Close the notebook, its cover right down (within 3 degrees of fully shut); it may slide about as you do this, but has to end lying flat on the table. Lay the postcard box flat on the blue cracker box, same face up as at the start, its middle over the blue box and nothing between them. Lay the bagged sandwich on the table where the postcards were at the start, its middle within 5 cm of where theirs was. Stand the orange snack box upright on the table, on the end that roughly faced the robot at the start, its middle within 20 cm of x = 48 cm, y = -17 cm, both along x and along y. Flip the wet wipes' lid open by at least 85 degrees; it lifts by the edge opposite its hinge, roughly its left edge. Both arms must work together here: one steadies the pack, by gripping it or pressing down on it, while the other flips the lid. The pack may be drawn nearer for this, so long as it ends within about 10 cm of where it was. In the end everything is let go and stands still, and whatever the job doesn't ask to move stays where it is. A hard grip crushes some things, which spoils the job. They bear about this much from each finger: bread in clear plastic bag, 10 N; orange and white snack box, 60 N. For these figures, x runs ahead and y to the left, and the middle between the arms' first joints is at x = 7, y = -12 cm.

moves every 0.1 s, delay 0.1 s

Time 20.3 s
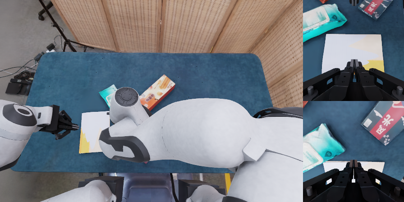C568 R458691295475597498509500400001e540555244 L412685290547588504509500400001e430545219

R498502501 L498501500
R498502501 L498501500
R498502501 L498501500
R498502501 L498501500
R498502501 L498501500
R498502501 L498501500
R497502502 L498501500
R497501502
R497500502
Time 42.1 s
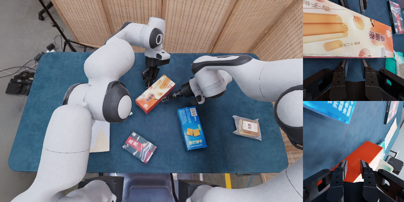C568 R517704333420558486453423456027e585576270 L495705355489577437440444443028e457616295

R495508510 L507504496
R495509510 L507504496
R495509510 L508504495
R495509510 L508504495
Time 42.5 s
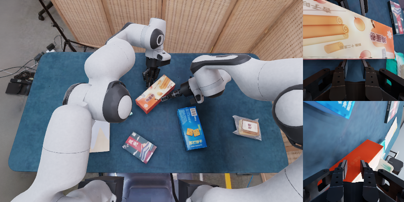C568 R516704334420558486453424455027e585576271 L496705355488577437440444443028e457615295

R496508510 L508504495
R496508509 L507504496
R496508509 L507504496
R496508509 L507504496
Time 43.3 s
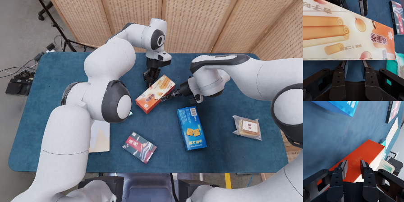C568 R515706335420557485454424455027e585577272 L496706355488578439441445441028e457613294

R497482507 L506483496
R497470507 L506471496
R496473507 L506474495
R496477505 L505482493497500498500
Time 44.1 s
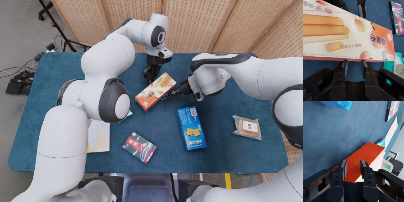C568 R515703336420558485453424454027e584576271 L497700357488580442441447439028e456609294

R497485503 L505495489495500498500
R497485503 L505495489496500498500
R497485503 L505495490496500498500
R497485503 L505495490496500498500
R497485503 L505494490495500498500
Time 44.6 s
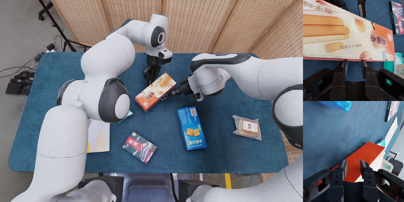C568 R515703336420558485454424454027e584576271 L497701356488580442441447439028e456608294

R497485503 L505494490495500498500
R497485503 L505494490495500498500
R497485503 L505494490495500498500
R497485503 L505494490495500498500
R496477504504502496500 L503486490501500493500
R495469504510502491500 L502478490506500488500
R492461504515502486500 L499469490510500483500
R487456501518501483500 L495461488512501480500
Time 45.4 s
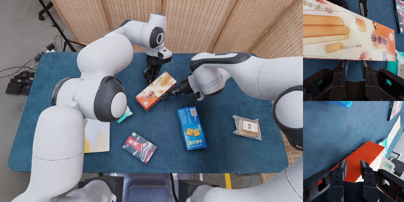C568 R516702338422562488450428451027e583574269 L497700358492584447438454436028e453602292

R483455499519501482500 L491460486513501480500
R482457497519500481500 L490463484513502480500
R482462497519500481500 L490468484513502480500
R483466498519501481500 L491472485514502480500
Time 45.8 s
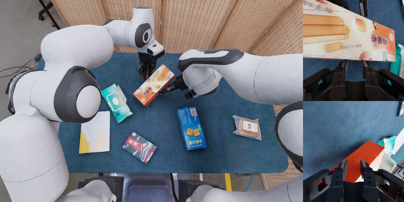C568 R512692341435576501439448440027e573563261 L493691361508592462432477430028e442583285

R483469499519501482500 L491475488514502480500
R482470501518502482500 L491477490515503480500
R481472502518502482500 L492478492515503480500
R481473504518502482500 L492479494515503480500
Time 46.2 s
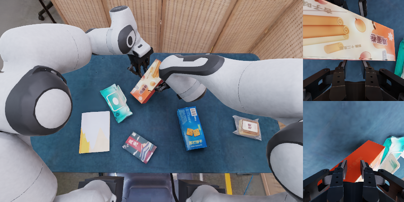C568 R507686342450585516432473432027e563557253 L487684362526594478430503428028e432571276

R482475505519501482500 L493480495515503480500
R483477506519501482500 L494481496516504480500
R486480506518501483500 L496483497516504480500
R490483504513502488500 L502487495511504486500
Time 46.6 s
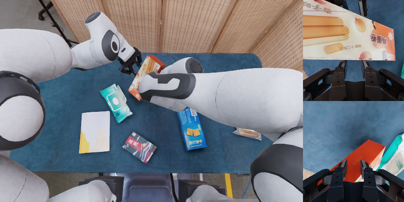C568 R500681345467589531430499429027e554555249 L480680364543590495434528431028e425564268

R494485503511502490500 L503487496511505486500
R497484504511503492500 L510488497508505490500
R499485505511503492500 L509487499511505487500
R496483505512503493500 L510488499508505489500
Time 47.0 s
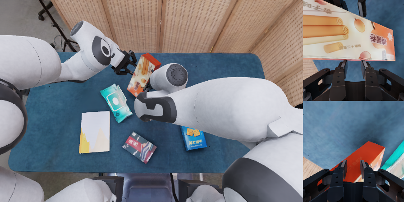C568 R497681346478589540431515429027e545554246 L477679364553585506438543434028e420562265

R495486504511502494500 L506488500510505486500
R493484506512502494500 L508490500508505489500
R492489508514502491500 L507493502511505486500
R492493510517502488500 L507496504514506483500
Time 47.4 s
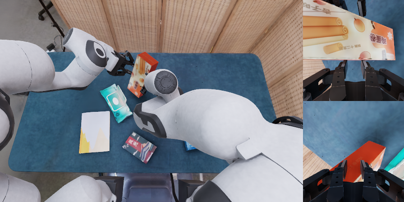C568 R495679346485587547433526430027e536555241 L475678364559580512441552438028e417562263

R493499511520502486500 L507500505517506480500
R493503512522502484500 L507504505518506478500
R497508513523503484500 L510506505519505477500
R501509514522503484500 L515506506519505477500
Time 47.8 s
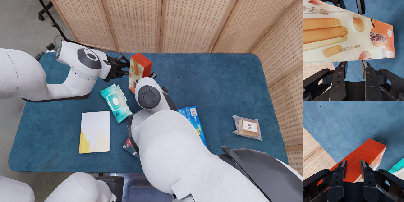C568 R491679345497580560440546435027e516561230 L471680364568569523449568448028e405566262

R506506516518503487500 L518501507516505480500
R508503517514503492500 L521497508512505484500e445554506
R508500518510504497500 L521494509508505488500e458546505
R508501517506504500500 L521494508506505491500
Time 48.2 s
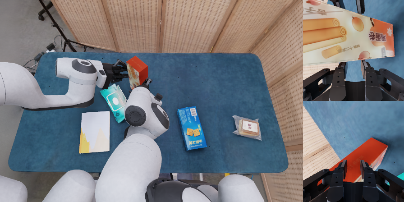C568 R490683345506571571447562442027e499574220 L470685364576558530457579456028e390577263

R508503515504504501500 L520496505504504492500
R507505514503504501500 L518498504503504494500
R506508514502504501500 L517501503503504494500e481530505
R506507513502503501500 L516500503503504495500e483528505
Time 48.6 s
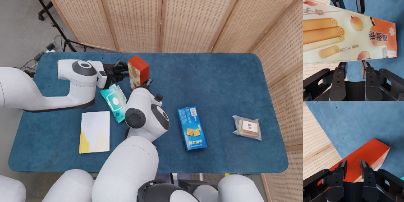C568 R491683345507569572448564444027e496577219 L471685365578555531459581458028e385583264

R505507513502503501500 L516499502502504494500
R505507512501503502500 L515498501502504494500
R504507511501504502500 L514497501502504494500
R504507511501504502500 L514497500502504495500
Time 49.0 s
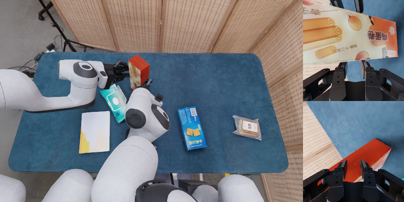C568 R491683346507568573448565444027e496577219 L471686365578555531459582459028e383586264

R504507511501504502500 L514497500502504495500
R504507511501503502500 L514497500502504495500
R504507511501503502500 L514497500502504496500
R504507511501503502500 L514497500502504496500
R504507511501503502500 L514497500502504496500
R504507511500503502500 L514497500501504495500
R504507511500504502500 L514497500501504495500
R504507511500504502500 L514496500502504495500
R502508509502504500500 L512497498503504494500
R500508508504503498500 L510497496505504492500
R499508506505503496500 L508497495507504491500
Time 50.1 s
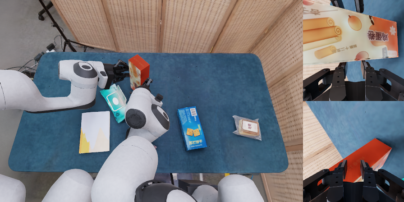C568 R491683346507568573448565445027e496578219 L471686365578554531460582459028e382586264

R498508504506503495500 L507498493508505490500e464546488
R497509504507503494500 L507498493509505489500e461552486
R498509504507504494500 L507498492509504488500
R500508506505504496500 L509497494507503489500
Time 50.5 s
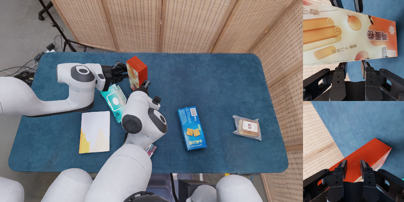C568 R489684345509564576451569447027e492582214 L470686364580551532462584463028e377592262

R503508508503505497500 L512496495506503491500
R505507509501505499500 L513495497505504494500
R506506510500505500500 L514495498504504495500
R507506510500505500500 L515495498504505496500
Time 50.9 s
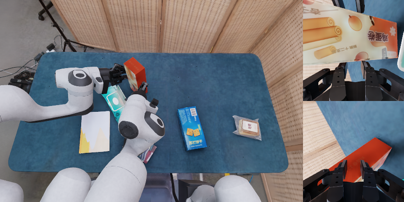C568 R488684344510560579454573450027e488589209 L469687363582545535468588464028e371600258

R506506510500505500500 L514495498504505496500
R506506510500505500500 L514495498504505496500
R506506510499505500500 L514495498504505496500
R506506510499505500500 L514495498504505496500
R506506510499505500500 L514495498504505496500
R506506510499505500500 L514495498504505496500
R506506510499505500500 L514495498504505496500
R506506510499505500500 L514495498504505496500
R507506508499505500500 L512495499504505497500
R508505505499505500500 L510495500504505497500
R509505503499505500500 L508495501504505496500e492518498
R510504500499505500500 L505495502504505496500e491520497
R511504498500505500500 L503495503503504496500
R512503496500505501500 L501495504503503495500
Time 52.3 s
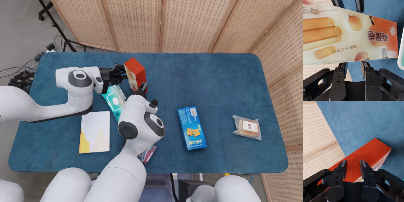C568 R487684343511560579454574450027e488589208 L469687363583545534466588466028e370601258

R519501490500505501500 L495488511502503495500
R526498485499505501500 L489482519502503496500
R535489477498505501500 L475474519498504498500e499490492
R541480470496505502500 L460467520494503500500e504474488
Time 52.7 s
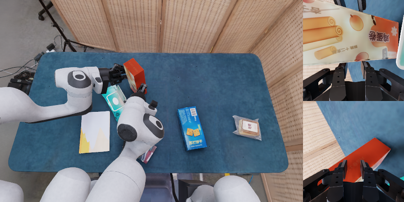C568 R486684342510560580454574451027e488590206 L468687363583544534467588467028e369602258

R537484469490505504500 L448471510490503504500
R530494469484505506500 L442479499487503508500
R524504472481504506500 L448486492487503510500
R520512474478504506500 L450492486485504512500
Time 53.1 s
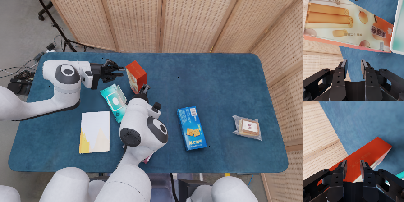C568 R489677336509561579452572450027e493582202 L459681362583548526465584458028e371593253

R517515475476503506500 L450496483484504513500
R516516476477503505500 L454496484485504512500
R515517477477502506494 L451495484485503512500
R514517477476502506494 L449494483484503512500
